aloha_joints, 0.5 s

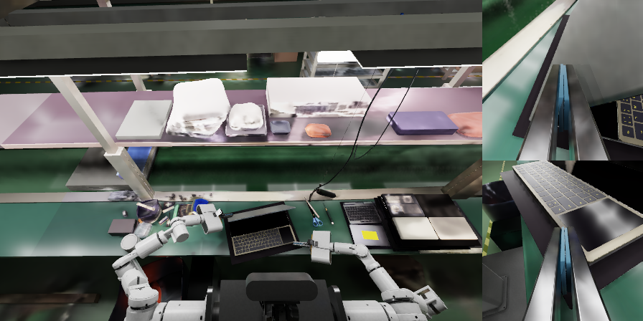R joints -92 48 73 -99 103 56 -81, 358 -198 40, 24 87 -43, 96 -27 1, 0. L joints -117 -54 148 -110 -51 36 12, 492 165 125, 36 -76 -54, -91 -42 -1, 0. Camera -42 73 1251, 64 2 -77, 0 -100 -3
[-2.044, -0.940, 2.579, -1.926, -0.897, 0.633, 0.209, 0.00, -1.604, 0.841, 1.275, -1.724, 1.789, 0.982, -1.407, 0.00]

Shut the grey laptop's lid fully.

[-2.013, -0.960, 2.566, -1.966, -0.867, 0.721, 0.219, 0.00, -1.602, 0.795, 1.280, -1.698, 1.858, 1.076, -1.484, 0.00]
